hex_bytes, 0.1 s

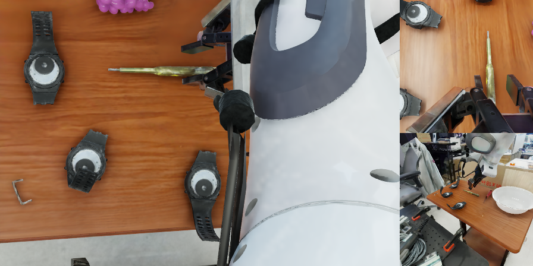R 175 659 168, -51 86 -2, -4 -1 100, 37. Camera 719, 27 96 12, 96 -27 0

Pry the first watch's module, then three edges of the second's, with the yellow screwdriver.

800800800800800800959
